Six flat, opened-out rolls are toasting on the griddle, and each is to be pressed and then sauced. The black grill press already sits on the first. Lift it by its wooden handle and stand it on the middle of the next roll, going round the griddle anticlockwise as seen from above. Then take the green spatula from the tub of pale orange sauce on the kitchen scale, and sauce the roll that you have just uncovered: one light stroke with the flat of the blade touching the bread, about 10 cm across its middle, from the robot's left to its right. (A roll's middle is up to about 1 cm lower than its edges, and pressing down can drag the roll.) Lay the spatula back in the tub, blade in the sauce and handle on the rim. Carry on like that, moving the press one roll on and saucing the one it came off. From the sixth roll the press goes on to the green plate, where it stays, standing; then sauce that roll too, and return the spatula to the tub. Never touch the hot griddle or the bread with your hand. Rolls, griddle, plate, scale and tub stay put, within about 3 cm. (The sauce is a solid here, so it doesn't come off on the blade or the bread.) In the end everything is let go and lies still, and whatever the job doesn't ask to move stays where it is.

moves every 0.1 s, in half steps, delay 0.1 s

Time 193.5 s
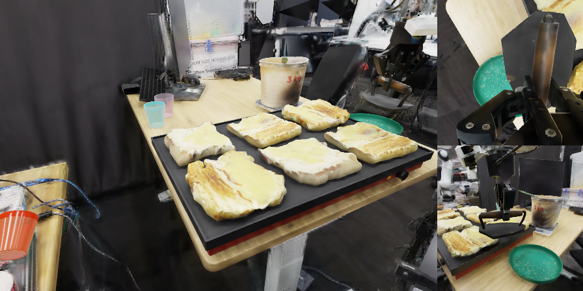C529 R618554430501600506400501504022e626428325

R552562637501530496490
R538582620503530496490
R517580590505520497490
R500566569504512499490
R487532551504504501490
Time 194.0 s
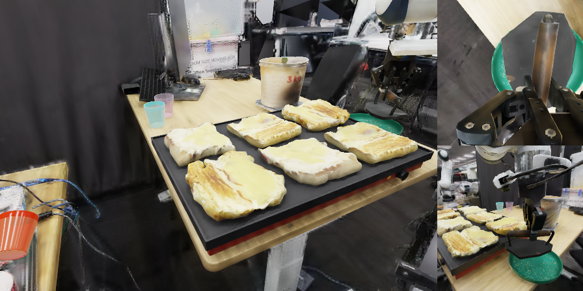C529 R629571444506600504402505521022e615437343

R482500544506502503490
R481476539505500505490
R481466537507500505490
R482466533507502507490
R483468530505502507490
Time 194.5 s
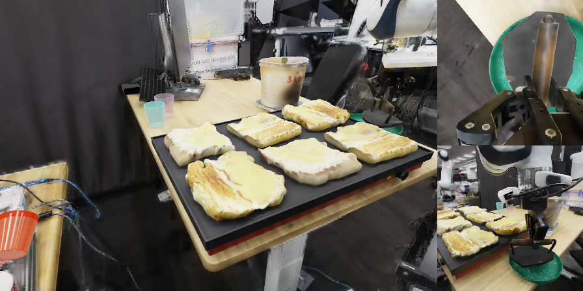C529 R628575447507600505403506522022e612440348

R486472524503500505490
R490480512
R492488501
R493496491
R496498489
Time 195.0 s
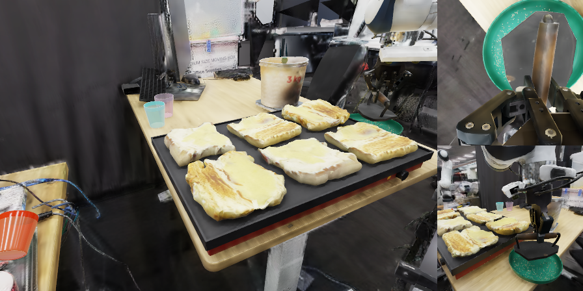C529 R627571451505600507402504522022e613440348

R499498492
R501498494
hold
hold
hold
